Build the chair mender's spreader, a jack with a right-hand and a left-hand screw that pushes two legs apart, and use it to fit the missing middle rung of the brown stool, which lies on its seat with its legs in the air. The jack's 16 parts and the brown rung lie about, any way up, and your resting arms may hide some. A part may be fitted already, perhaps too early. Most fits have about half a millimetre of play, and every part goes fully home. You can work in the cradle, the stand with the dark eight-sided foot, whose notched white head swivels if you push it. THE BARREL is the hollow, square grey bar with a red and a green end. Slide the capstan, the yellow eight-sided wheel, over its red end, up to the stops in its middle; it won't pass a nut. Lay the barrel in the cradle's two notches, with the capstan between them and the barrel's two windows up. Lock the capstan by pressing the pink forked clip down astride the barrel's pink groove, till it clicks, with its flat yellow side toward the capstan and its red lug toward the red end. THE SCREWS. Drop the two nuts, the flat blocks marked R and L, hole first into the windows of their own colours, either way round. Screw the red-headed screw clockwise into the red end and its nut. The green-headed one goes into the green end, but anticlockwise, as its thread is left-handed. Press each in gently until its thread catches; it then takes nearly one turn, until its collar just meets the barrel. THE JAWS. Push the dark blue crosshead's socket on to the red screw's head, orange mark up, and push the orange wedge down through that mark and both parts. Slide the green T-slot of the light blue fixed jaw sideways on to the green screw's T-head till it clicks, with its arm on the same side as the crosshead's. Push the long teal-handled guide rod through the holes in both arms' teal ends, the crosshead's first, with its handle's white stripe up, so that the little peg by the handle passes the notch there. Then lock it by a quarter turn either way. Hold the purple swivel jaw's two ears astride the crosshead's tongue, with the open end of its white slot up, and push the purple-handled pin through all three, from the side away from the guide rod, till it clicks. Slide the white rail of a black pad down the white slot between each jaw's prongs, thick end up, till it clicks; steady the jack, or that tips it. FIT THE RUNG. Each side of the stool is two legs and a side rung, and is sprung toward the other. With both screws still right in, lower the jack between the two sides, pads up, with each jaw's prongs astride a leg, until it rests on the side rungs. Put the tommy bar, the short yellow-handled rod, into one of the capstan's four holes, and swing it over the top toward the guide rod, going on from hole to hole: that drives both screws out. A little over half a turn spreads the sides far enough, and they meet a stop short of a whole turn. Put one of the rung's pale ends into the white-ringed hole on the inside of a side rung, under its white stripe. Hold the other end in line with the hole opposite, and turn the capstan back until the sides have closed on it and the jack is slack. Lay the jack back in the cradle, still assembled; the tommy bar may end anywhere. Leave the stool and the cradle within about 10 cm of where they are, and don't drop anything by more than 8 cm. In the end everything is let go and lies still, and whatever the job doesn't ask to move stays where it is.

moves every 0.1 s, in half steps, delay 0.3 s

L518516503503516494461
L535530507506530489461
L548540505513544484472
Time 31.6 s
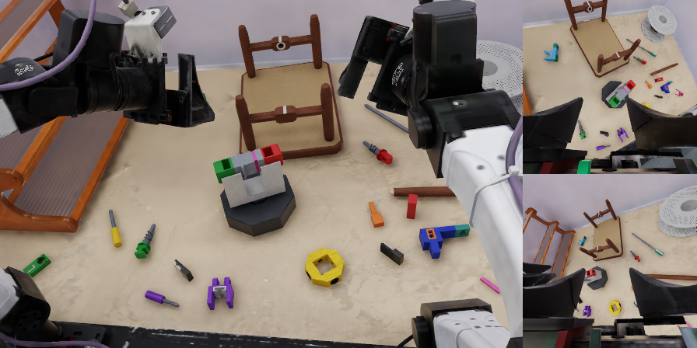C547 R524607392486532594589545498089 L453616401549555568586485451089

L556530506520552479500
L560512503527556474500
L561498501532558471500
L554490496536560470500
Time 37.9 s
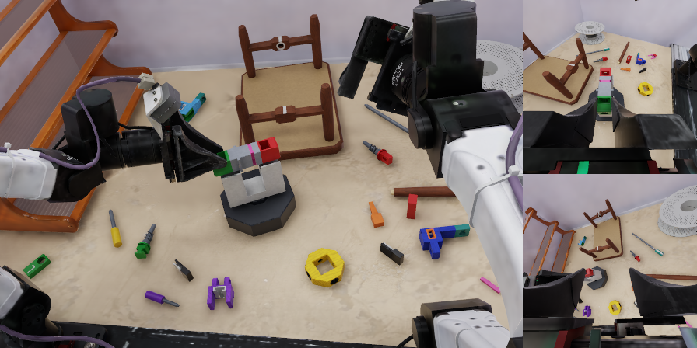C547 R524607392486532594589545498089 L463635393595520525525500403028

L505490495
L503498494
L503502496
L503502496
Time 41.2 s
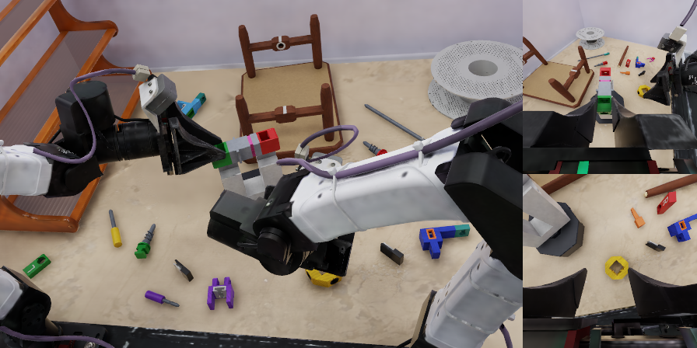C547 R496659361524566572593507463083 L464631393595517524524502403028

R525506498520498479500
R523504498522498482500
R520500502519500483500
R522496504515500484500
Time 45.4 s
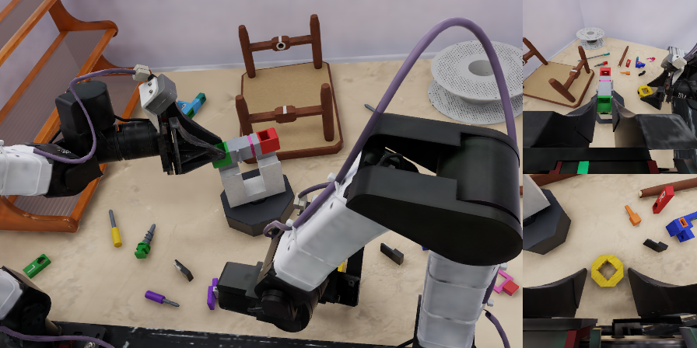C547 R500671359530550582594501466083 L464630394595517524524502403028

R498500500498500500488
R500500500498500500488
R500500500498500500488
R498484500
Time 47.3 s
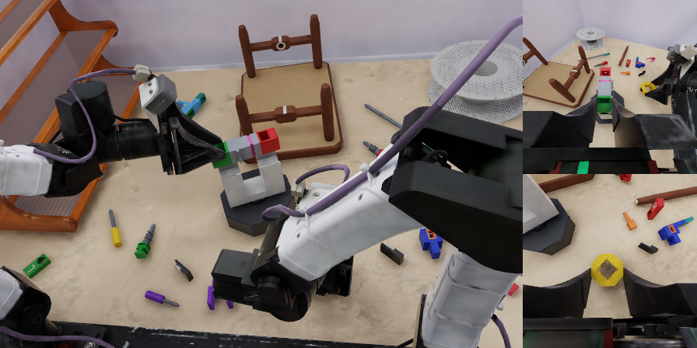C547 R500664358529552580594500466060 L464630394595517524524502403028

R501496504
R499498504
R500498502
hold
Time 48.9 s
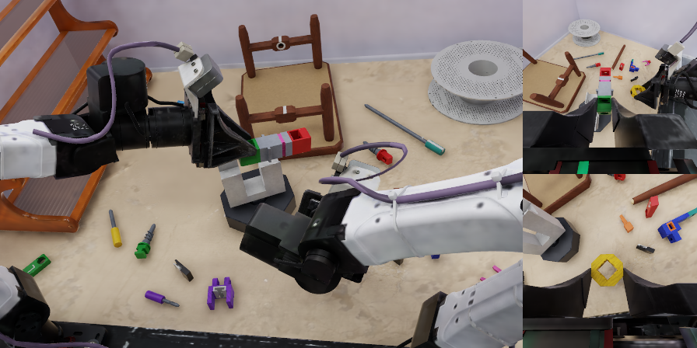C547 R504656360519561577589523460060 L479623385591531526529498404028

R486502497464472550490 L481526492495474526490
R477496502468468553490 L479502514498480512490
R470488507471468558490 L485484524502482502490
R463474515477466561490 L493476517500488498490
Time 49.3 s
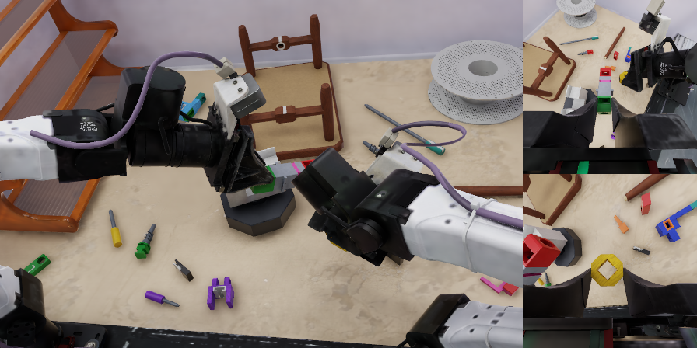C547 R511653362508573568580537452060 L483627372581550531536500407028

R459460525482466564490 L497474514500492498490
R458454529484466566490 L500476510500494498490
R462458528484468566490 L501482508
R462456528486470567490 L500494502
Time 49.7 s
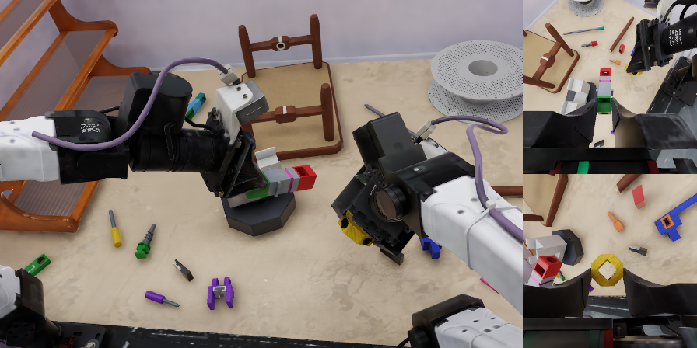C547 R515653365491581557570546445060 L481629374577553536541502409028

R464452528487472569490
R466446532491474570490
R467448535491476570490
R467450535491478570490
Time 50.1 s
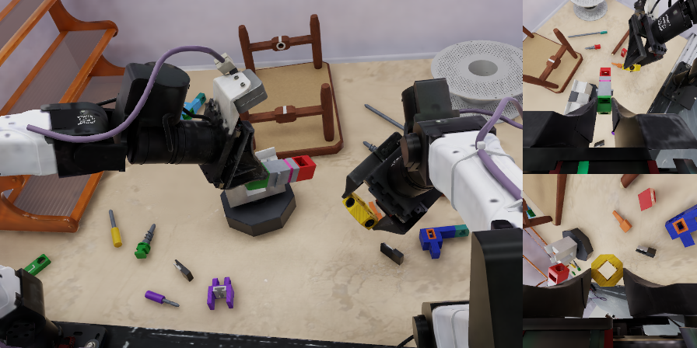C547 R517650370470584546558554439060 L481626375576552538544502410028

R465448534491480570490
R465448536491484570490
R465448538491488572490
R456452539491490572490
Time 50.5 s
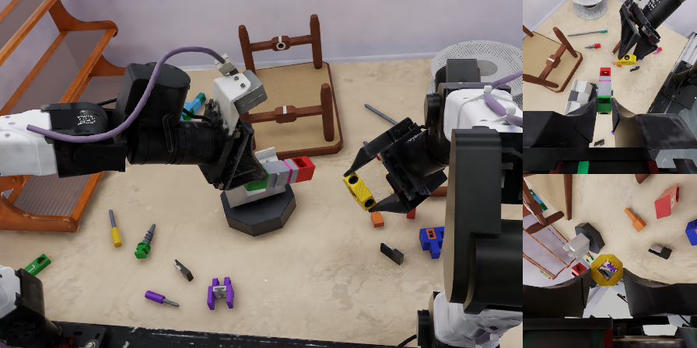C547 R517647376449578536545560434060 L481626375576553538544502410028

R452456538491490572490
R456458529497492560490
R457460525498494553490
R458462521502496545490
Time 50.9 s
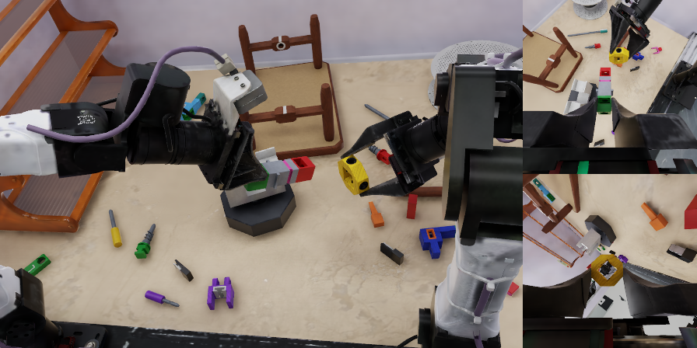C547 R515645382431567528532562428060 L481626375576553538544502410028

R457464523503496541490
R457468523503496539490
R461470521503496537490
R466470520506496536490
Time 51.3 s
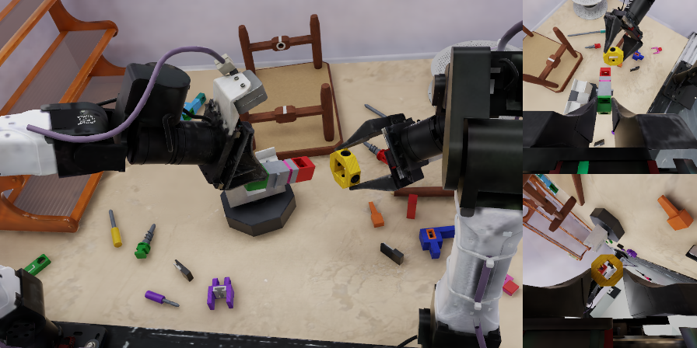C547 R512645385422558524522561424060 L481626375576553538544502410028

R466470518506496536490
R467472516504496535490
R470472511504496531490
R475472505505496529490
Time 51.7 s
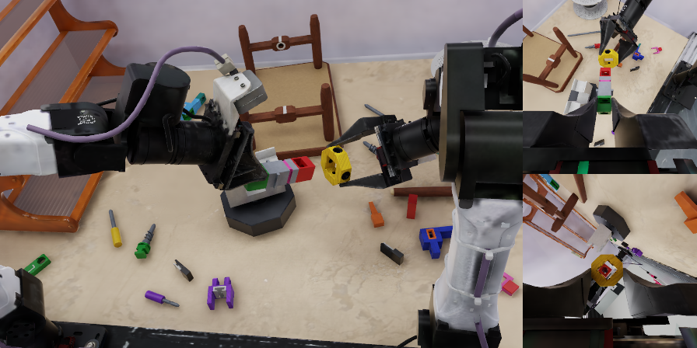C547 R509645388419554523518561423060 L481626375576553538544502410028

R479472502505494527490
R482474499505494525490
R480474496505494525490
R482474497505494525490
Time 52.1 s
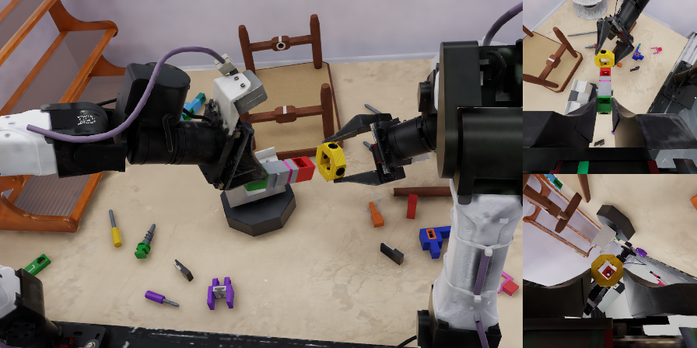C547 R507645390418551524515561422060 L481626375576553538544502410028

R483476495506494523490
R485480491504494521490
R489482492503496517490
R491484492502496513490
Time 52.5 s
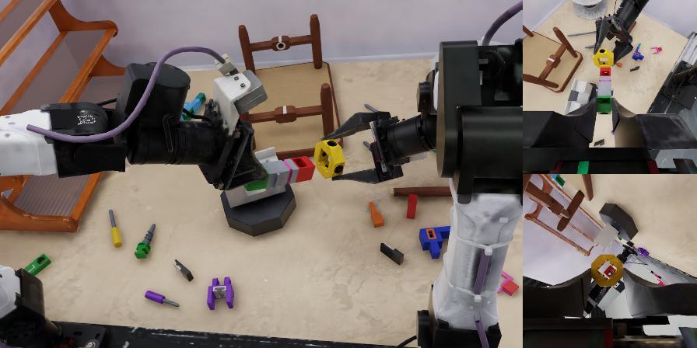C547 R506644390416548524514563423060 L481626375576553538544502410028

R494486497501498508490
R498492498
hold
hold
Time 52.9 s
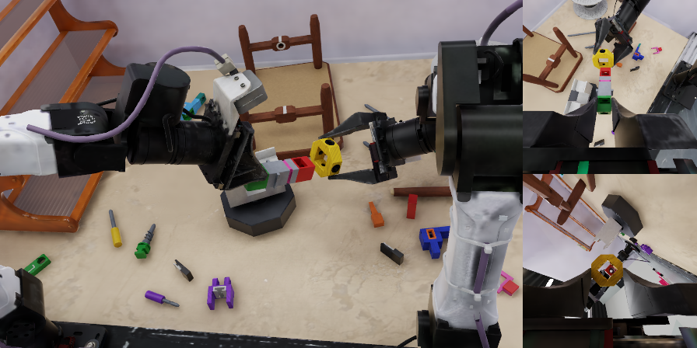C547 R505642390412542523511564424060 L481626375576553538544502410028

hold
hold
R497506493
R494510489498500502490
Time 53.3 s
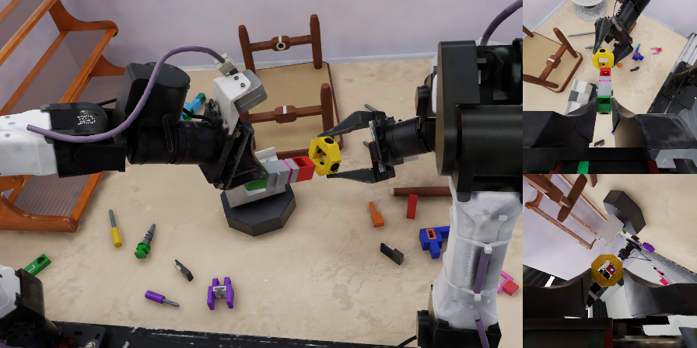C547 R504641390411540523510565424060 L481626375576552538544502410028

R493514484
R490510486
R489502492
R487494494
R485490495506502501490
R488486498508502501490
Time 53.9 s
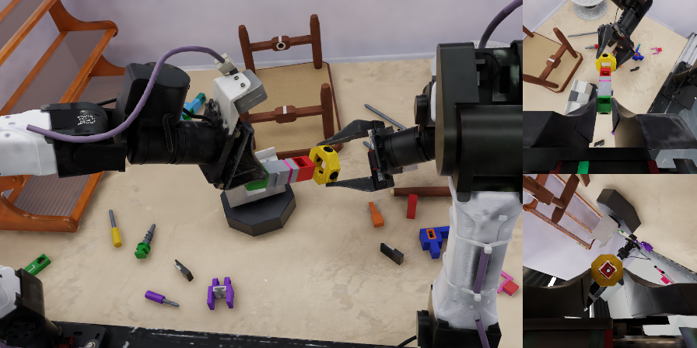C547 R503644387411540522509562422060 L481626375576552538544502410028

R494482501508502499490
R499480506510502500490
R499480506510500500490
R499482504508500499490
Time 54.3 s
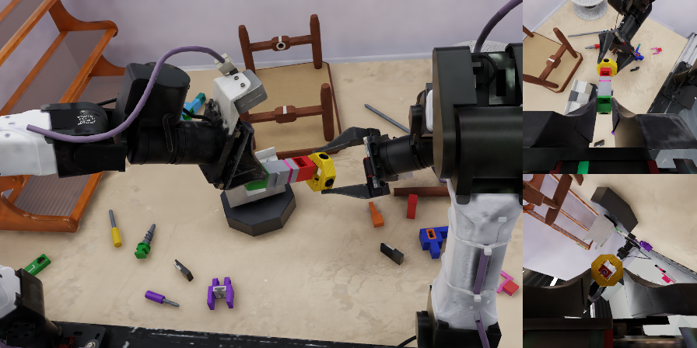C547 R502646385411540521509561421060 L481626375576552538544502410028

R499482504508500499490
R499484504508500499490
R499488504506500499490
R500494502
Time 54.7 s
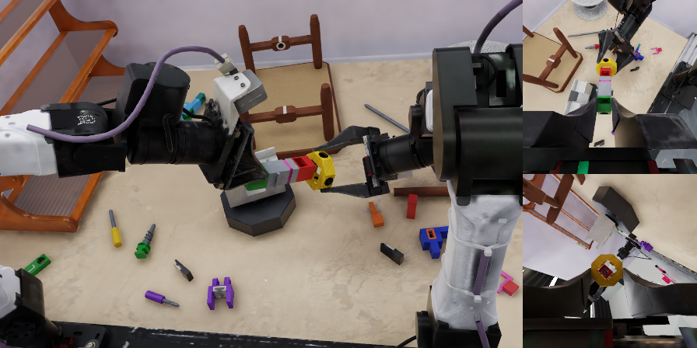C547 R501645385411540521509561422060 L481626375576552538544502410028

hold
hold
hold
R498500502
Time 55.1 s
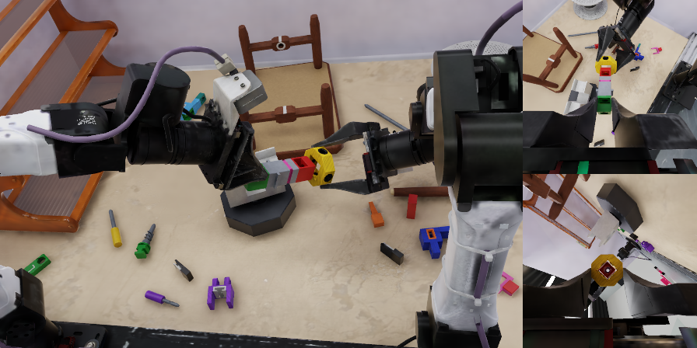C547 R501643386411539523509564424060 L481626375576553538544502410028

R496498499
R496498499500502502490
R496498499
hold
R497500495
R499502496
R499502494
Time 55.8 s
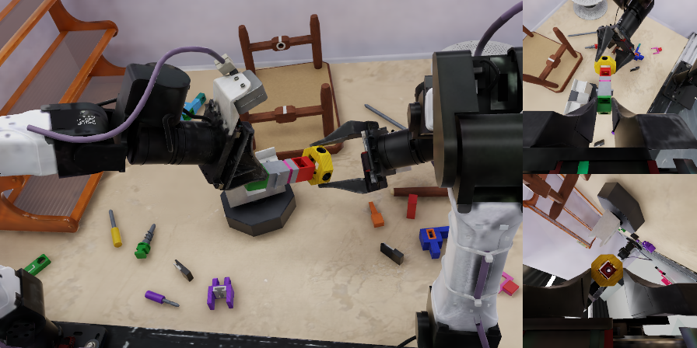C547 R501642386411539523508564424060 L481626375576553538544502410028

R499504494
R499504494
R499502496
hold
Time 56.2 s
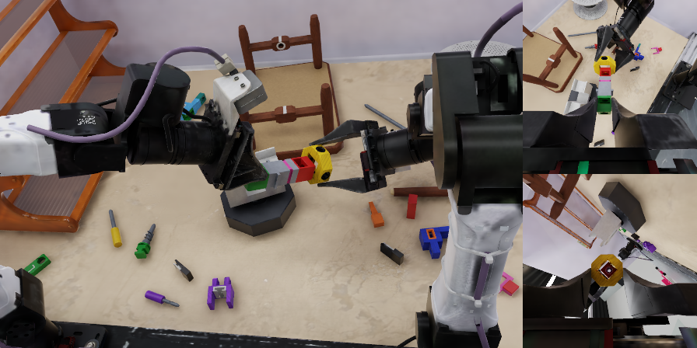C547 R501642386411539524508564424060 L481626375576553538544502410028

hold
hold
R498500498
R496500497
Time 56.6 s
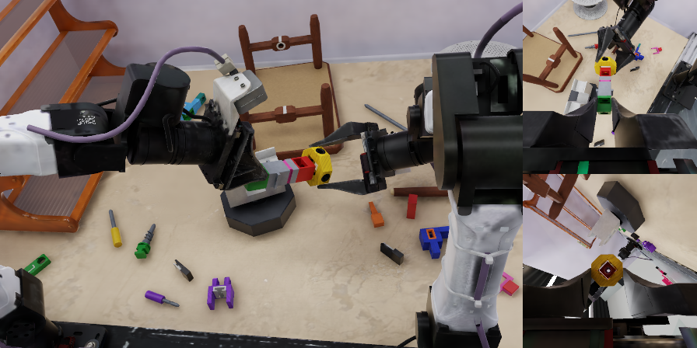C547 R500643386411539523508564423060 L481626375576553538544502410028

R496500497
R494498497
R496498499
R494498497
R496498499
R496498497
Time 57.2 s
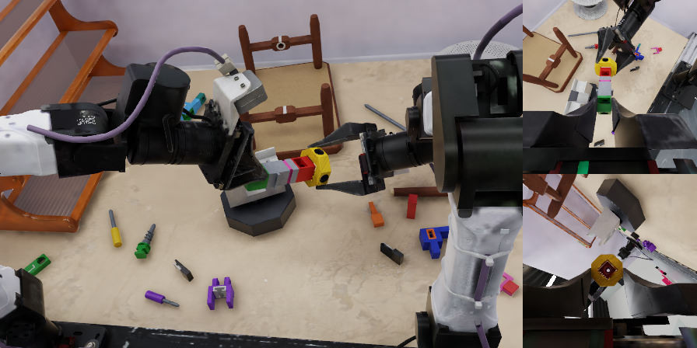C547 R500642385411538523508564423060 L481626375576553538544502410028

R496500499
hold
hold
hold
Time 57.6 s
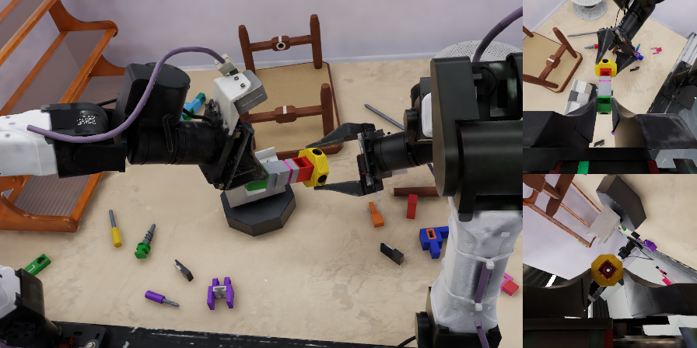C547 R499642385411538523508564424060 L481626375576552538544502410028

hold
hold
hold
hold
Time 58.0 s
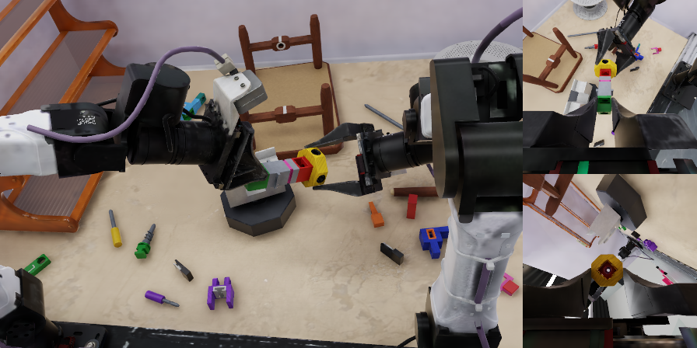C547 R499642385410538523507564424060 L481626375576552538544502410028

R496500499
R492498497
R491496496
R489496494
R487496496
R489496496
R489496496
R488498498
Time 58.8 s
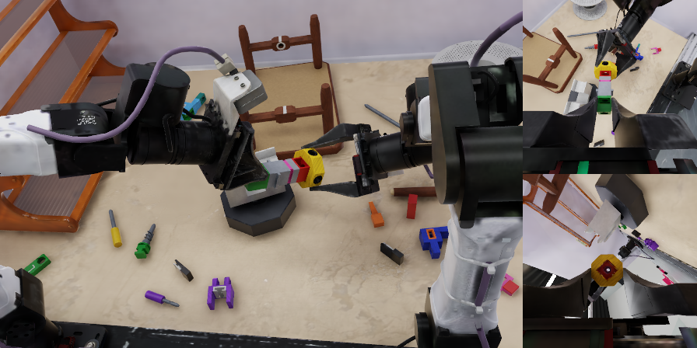C547 R497641383410538523507564424060 L481626375576552538543502410028

R490498498
R488498498
R488498498
R490498498
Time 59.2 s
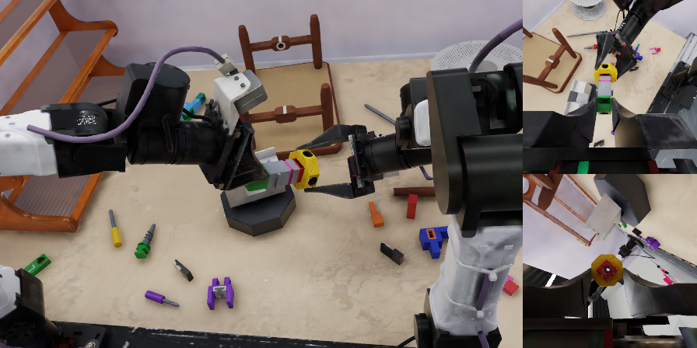C547 R495640382410537523507564424060 L481626375577552537543501410028

R488498498
R488498498
R488498498
R488498498
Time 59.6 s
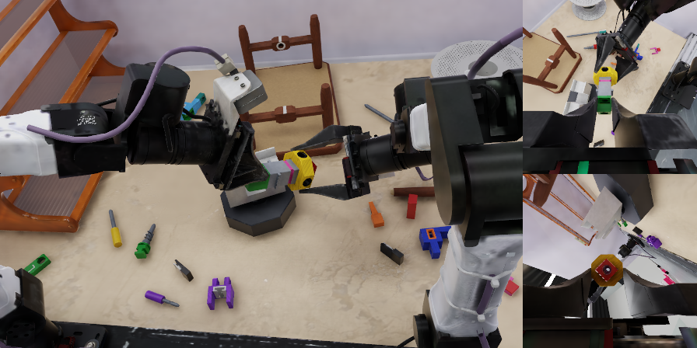C547 R493639381410537523507564424060 L481626375577552537543501410028

R488498498
R488498498
R489498496
R487498496
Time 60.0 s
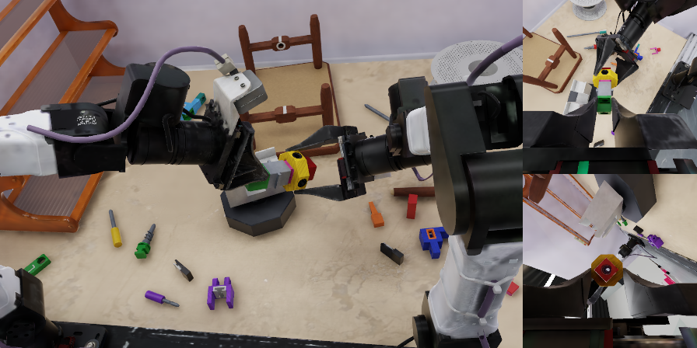C547 R491638380410538523508564424060 L481626375577552538543502410028

R489498496
R487496496
R487496496
R489496496
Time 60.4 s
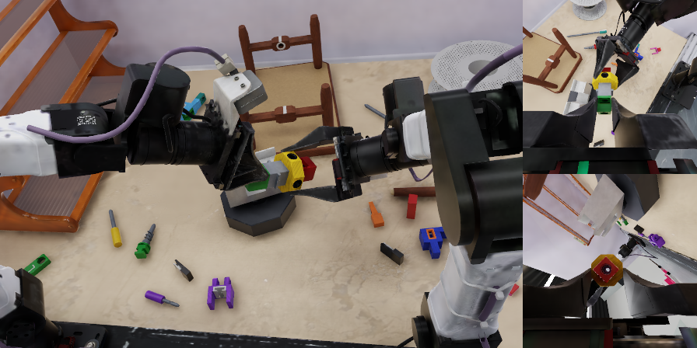C547 R489637379410538523508564424060 L481626375576552538543502410028

R487496496
R487496496
R487496496
R492498499
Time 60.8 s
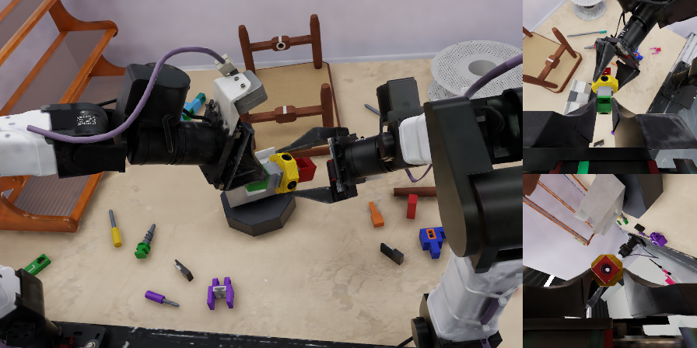C547 R487637378411538523508564424060 L481626375576552538543502410028

R494498499
R496498499
R496498499
R496496499
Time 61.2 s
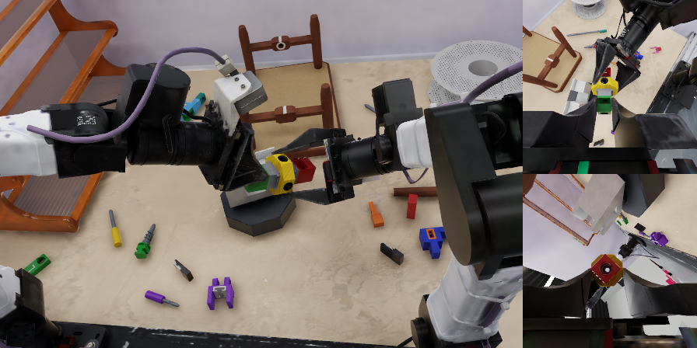C547 R486636378411539524508564423060 L481626375576553538543502410028

R496496499
R496496499
R496496499
R496496499
R498496500
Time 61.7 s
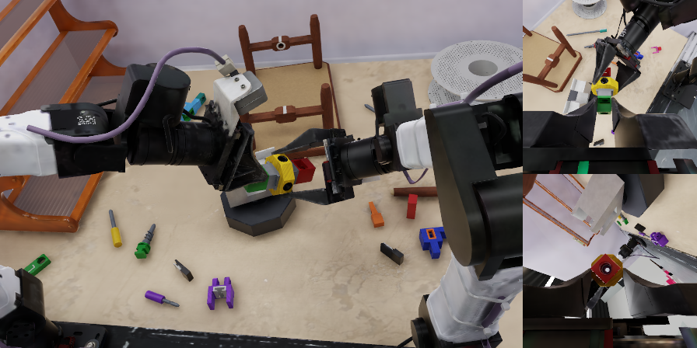C547 R486637378411539524508564423060 L481626375576553538543502410028

L502496502
hold
hold
hold
L502496500
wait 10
L502498500500500498518
L502498500500500498518
L502498500500500498516
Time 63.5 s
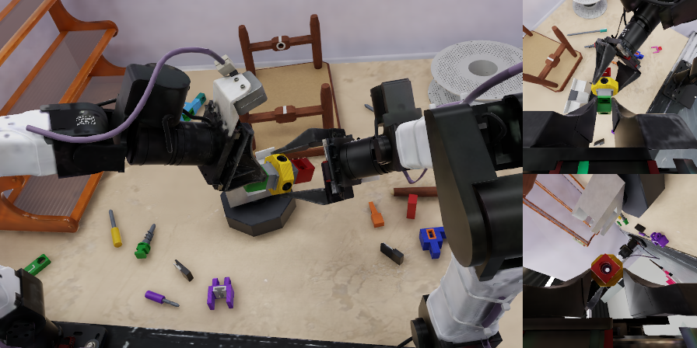C547 R486637378411539524508564423060 L481626375576553538544502410028

R507504507 L499506496
R508508512501506494490 L495510493
R508508512501506494490 L495510493
R506508511501506494490 L495510493
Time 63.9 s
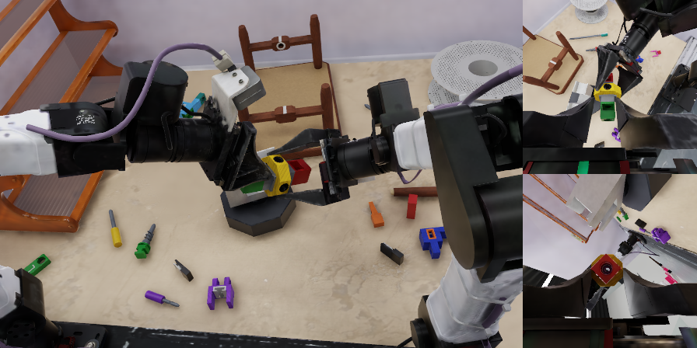C547 R484635376410537521509564424060 L481625376577551539544502410045

R506508509501506496490 L495510493
R504510509501504496490 L495510493
R505508507501504496490 L495510495
R505506507 L495508495
R503506505 L494508497
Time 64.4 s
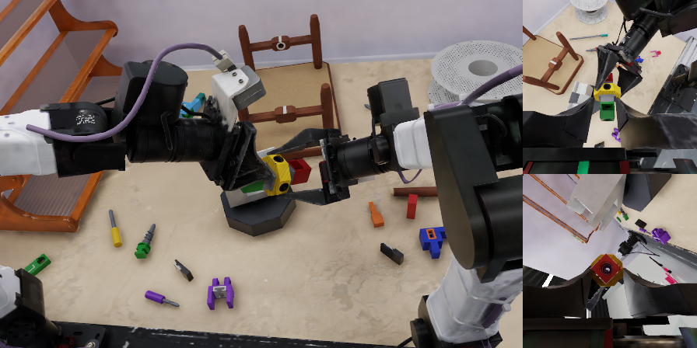C547 R484635377410538521509564424060 L482625376577550539544502410045

R502504502 L496506497
L498504500
hold
hold
